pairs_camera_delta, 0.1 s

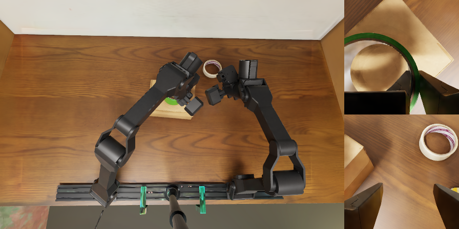R 194 -116 839, -29 -25 92, 88 -45 16, 50. L 35 -66 800, 15 15 98, 69 69 -21, 6. Camera 895, 4 -33 -94

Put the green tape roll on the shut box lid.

R: position x=+2 y=+0 z=+1 rotation rx=+1.5 ry=-0.7 rz=-1.6 grip=-1 | L: position x=-2 y=-1 z=-1 rotation rx=+0.4 ry=+0.2 rz=-0.3 grip=-6
